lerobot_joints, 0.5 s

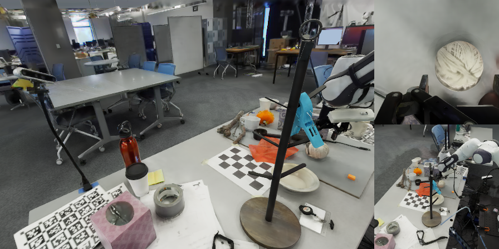R joints -25 49 -9 -90 8 144 8, 611 -386 93, 7 -7 -100, 70 71 0, 87. Camera 445 470 541, 71 -56 -44, -64 -76 -7
{"j1.pos": -24.5, "j2.pos": 49.1, "j3.pos": -8.7, "j4.pos": -89.9, "j5.pos": 8.2, "j6.pos": 144.0, "j7.pos": 8.5, "grip.pos": 99}

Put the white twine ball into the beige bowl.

{"j1.pos": -25.5, "j2.pos": 55.2, "j3.pos": -7.4, "j4.pos": -86.4, "j5.pos": 8.9, "j6.pos": 147.1, "j7.pos": 7.6, "grip.pos": 100}
